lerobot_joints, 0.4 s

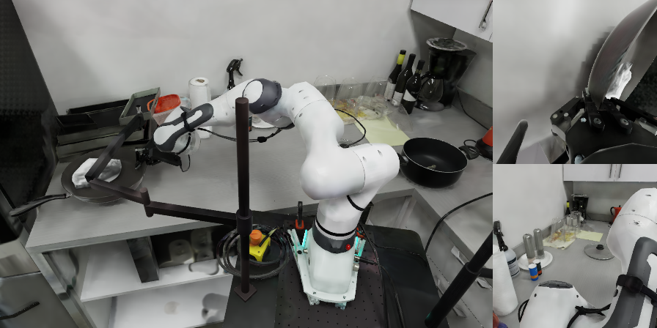R joints 30 74 42 -79 -10 167 14, 338 756 48, -18 65 -74, -47 61 64, 13. Camera -639 157 906, 77 12 -62, 15 -99 0
{"j1.pos": 30.3, "j2.pos": 74.4, "j3.pos": 41.6, "j4.pos": -78.5, "j5.pos": -9.8, "j6.pos": 166.9, "j7.pos": 14.2, "grip.pos": 15}

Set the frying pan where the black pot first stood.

{"j1.pos": 17.8, "j2.pos": 67.0, "j3.pos": 43.9, "j4.pos": -95.6, "j5.pos": -10.0, "j6.pos": 169.8, "j7.pos": 10.6, "grip.pos": 0}
